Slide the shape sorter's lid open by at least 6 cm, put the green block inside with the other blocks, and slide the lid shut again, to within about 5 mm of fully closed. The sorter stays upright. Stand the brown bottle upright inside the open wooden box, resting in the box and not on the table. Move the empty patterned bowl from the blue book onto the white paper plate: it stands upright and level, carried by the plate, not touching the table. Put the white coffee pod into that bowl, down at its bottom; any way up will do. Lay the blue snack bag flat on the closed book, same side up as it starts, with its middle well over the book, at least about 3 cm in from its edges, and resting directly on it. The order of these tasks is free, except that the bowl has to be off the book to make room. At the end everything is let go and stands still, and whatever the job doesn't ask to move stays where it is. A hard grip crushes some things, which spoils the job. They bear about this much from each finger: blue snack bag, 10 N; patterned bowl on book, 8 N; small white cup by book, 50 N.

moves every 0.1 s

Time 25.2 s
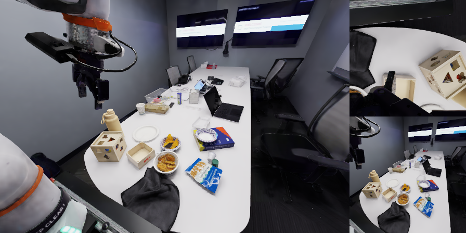C531 R429542340464593495420472553087e389472243

R510507504500503499460
R519515508500506499460
R530523512501510498460
R537528513500513497460
R541531513500514497469
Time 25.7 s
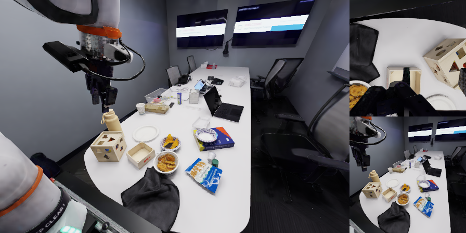C531 R436548343465594500425472559053e390469247

R542531513499514497479
R542530514499514497487
R543530514499514496500
R543530514499513496500
R542530513499513496500
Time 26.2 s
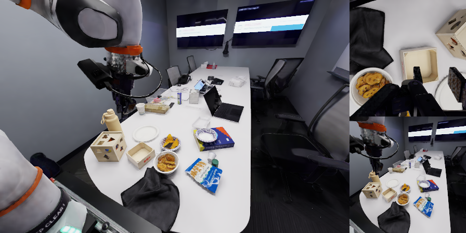C531 R450559349469595506434474571035e395464257

R542530513499514497500
R542529514499514497500
R543529515500514497500
R543528516500514497500
R543527518500514498500
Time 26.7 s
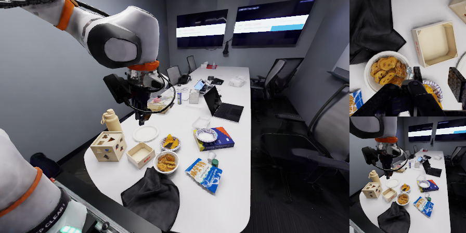C531 R464570353475596510445477580035e402460267

R543526519501514498500
R543526520501515498500
R544527519501515498500
R544527519502515499500
R544528519503514499500
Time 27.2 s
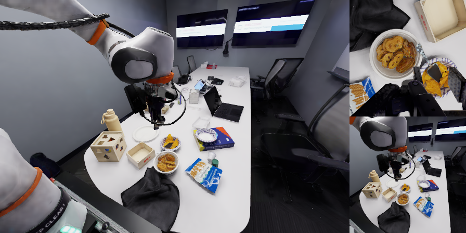C531 R477580359480597516459476588035e411459280

R545528519504514499500
R545528519504513498500
R545528519506512498500
R545529520507512498500
R545529520508511498500
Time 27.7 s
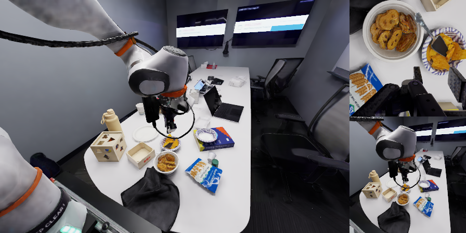C531 R491591364485595526475471592035e420460293

R545529519508511498500
R546529519509511498500
R547530519510511497500
R548530518510511497500
R548530518510511497500
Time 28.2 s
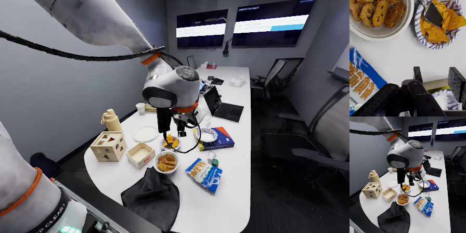C531 R505601370491591540489460591035e430465306

R548530519510511497500
R547530520510511497500
R547530520510511497500
R547530520510511497500
R548530520511511496500
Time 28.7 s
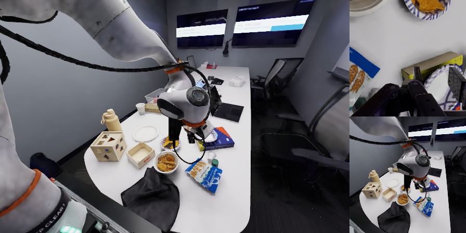C531 R519611376499586552503448586035e441474316

R549531520511511496500
R549531520511511496500
R548530520510511497500
R536522516508508497500
R533519516508507497500
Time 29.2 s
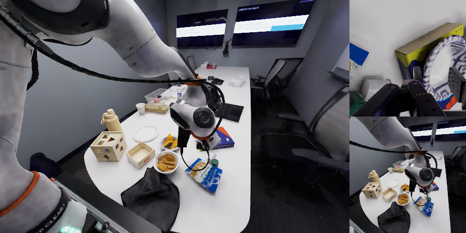C531 R532622380509579560513439578035e451484323

R530515515508506497500
R529513515508506498500
R524510513507504498500
R522509511506504498500
R519507510505503498500
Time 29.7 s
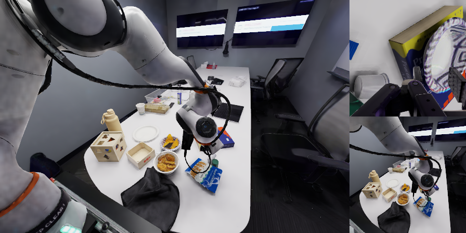C531 R539627383515575564518434573035e457491325

R517506510505503498500
R516505509505502498500
R515504509505502498500
R514504508505502498500
R514504508505502498500
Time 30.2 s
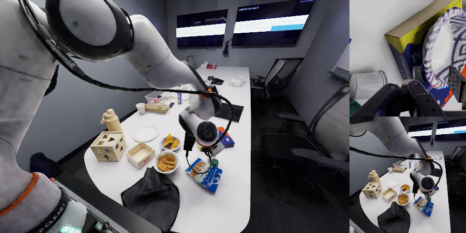C531 R543629385518573566520432570035e459494326

R512503507504502498500
R510501506503501498500
R508499505503500498500
R507498505502500498500
R506498504
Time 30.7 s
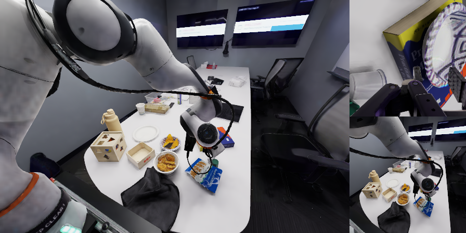C531 R544630386519572566521431569035e460496326

R505498504
R504498503
R503499501
hold
hold
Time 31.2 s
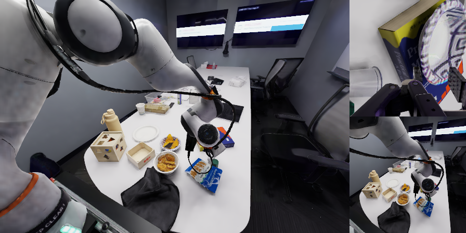C531 R546630386520571567520430568035e461496326

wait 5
R499506506
R498511513
R498516517
R499520520
R501521518
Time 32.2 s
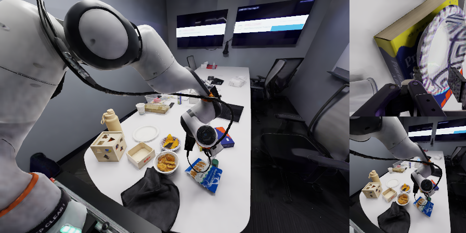C531 R544633391519570569520429567035e462499328

R504520516
R506518514
R507517512
R506512508
R506511507
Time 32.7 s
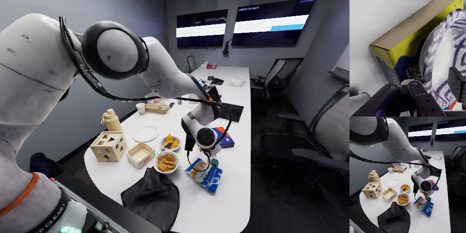C531 R545639396518569570519428567035e463505330

R505510506
R505510506
R504510506
R504511506
R504511506
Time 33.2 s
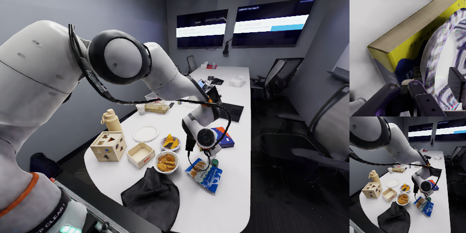C531 R546641399519569570519428567035e464508332

R504509505
R503507504
R503505502
R502503500498502500500
R502502500498502501500
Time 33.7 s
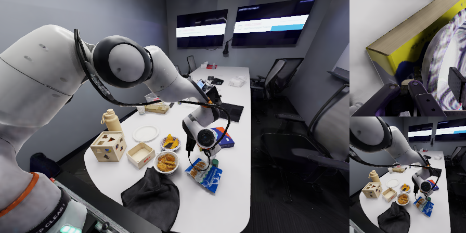C531 R547643400519569570518428567035e464510333

R502502499498502501500
R502502499498502500500
R501502499
hold
hold
hold
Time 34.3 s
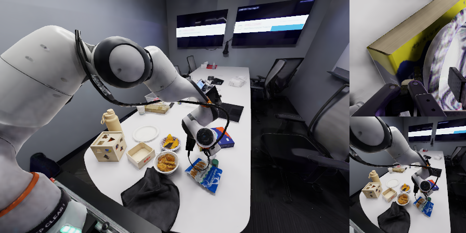C531 R547644400520571568519429568035e464511333

hold
hold
hold
R501501502500500500481
R501503505500500500481
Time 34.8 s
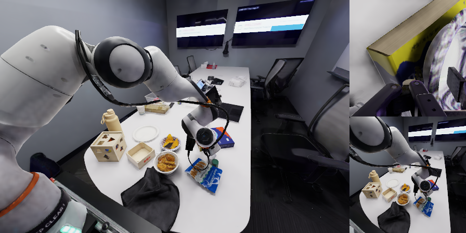C531 R547644400520571568520429568028e464511333

R502505508500500500483
R501507510499500500493
R501504509504500499500
R501500507508500498500
R501496504513499496500
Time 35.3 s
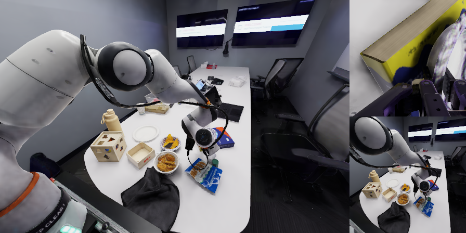C531 R547645403521568570521427565016e465513334

R500493502516498495500
R500491499517497494500
R498490498517497494500
R497490498512498495500
R495491499508498496500
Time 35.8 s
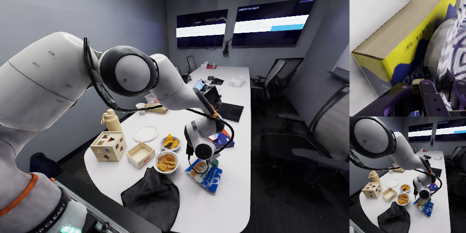C531 R549644403524555580517417552016e468514330

R494483501505498497500
R492474503503497498500
R492465503503497498500
R492457501503498499500
R490454499502498499500
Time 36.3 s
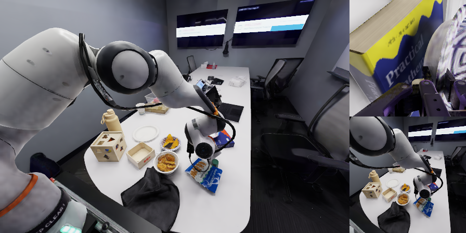C531 R551638404526552581515415550016e468512329

R488455497
R486466496
R485477495500497501500
R485486495499497502500
R485492495499497502500
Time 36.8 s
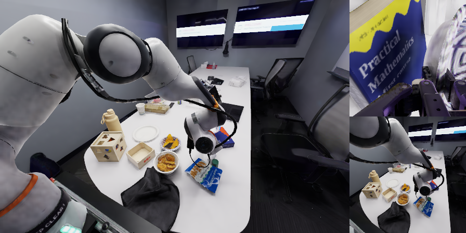C531 R551630404526551582515414549016e466506328

R486493496499497501500
R487492496499497501500
R490491497
R493491498
R496494499
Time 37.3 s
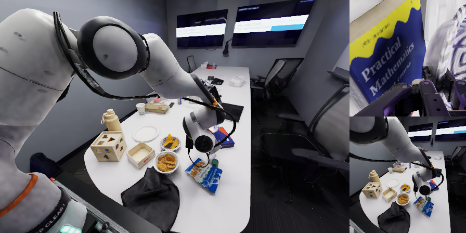C531 R548628403524552582514415550016e465503327

R499498499
R500501500
R502502500
R502502501
R503502501
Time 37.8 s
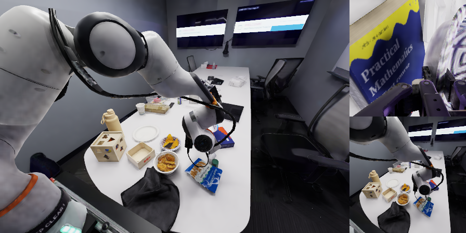C531 R547628403524552582515415550016e464502327

R503502501
R502502501
R502502502
R502502502
R502502502
R502502502
R502502502
R490499505500498500500
R479496508499496500500
R466494510498494500500
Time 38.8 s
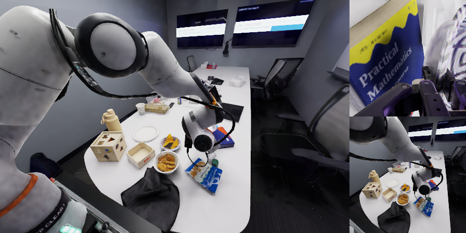C531 R545628405522552583514415550016e464502327

R456492511497492499500
R448489510497491499500
R445486508497491498500
R445485506496491498500
R445485504496491498500
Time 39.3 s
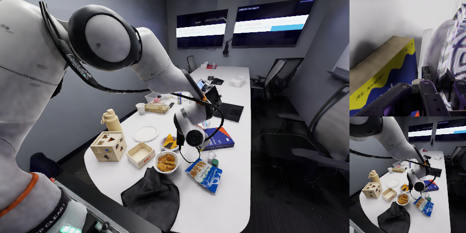C531 R530628411513554583509416553016e460498329

R445487503496492498500
R445489503496492498500
R445491503495492498500
R446492502495492498500
R447494502495492497500
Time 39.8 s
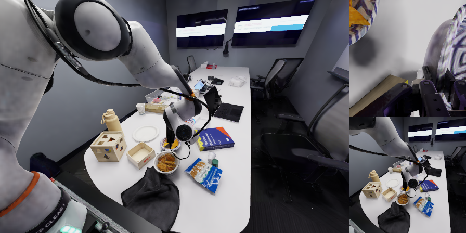C531 R511626417504555583503417555016e454493331

R448494502495492497500
R449496501495492497500
R450496501495492497500
R450497501495492497500
R450498502495492497500
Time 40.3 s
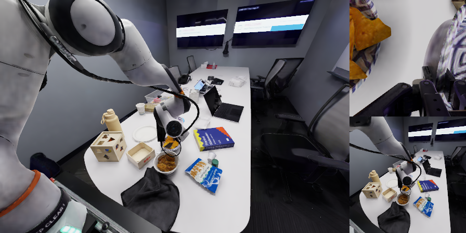C531 R494627422495558582497418558016e449491333

R450499502495492497500
R451500502495492497500
R452500502495493497500
R453501502495493497500
R453501502495493496500
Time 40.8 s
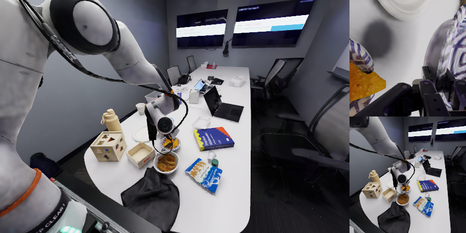C531 R476630427486560579491420560016e444490336

R454502502495493496500
R454503502496493496500
R455504502496493497500
R456507502496493497500
R457510502496493496500
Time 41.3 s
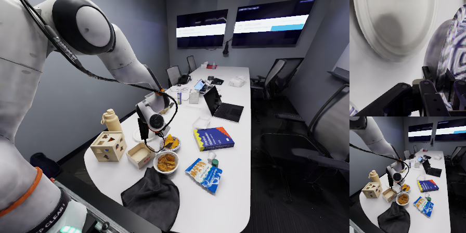C531 R458632431478563575483422560016e439490340

R458515502495492496500
R459520503495492496500
R463525503495491496500
R468529504495491496500
R480534503496492496500
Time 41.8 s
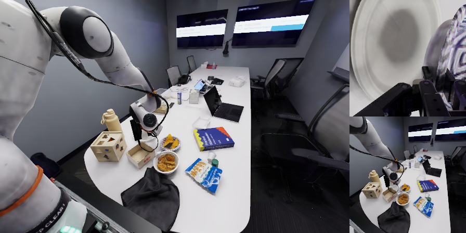C531 R442638433470565569476424561016e435493344

R489536501496494496500
R497529500497496496500
R502526499498498496500
R504523499498498496500
R504517498498499497500
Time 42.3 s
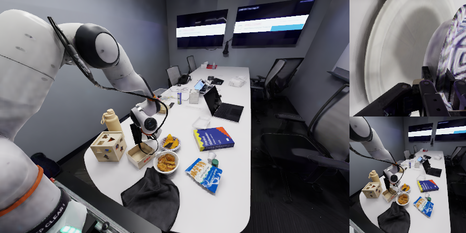C531 R439647434467567567473425561016e436500348

R504517498499499497500
R504516498499499497500
R504516498499499497500
R504512498499500497500
R504512498499500497500
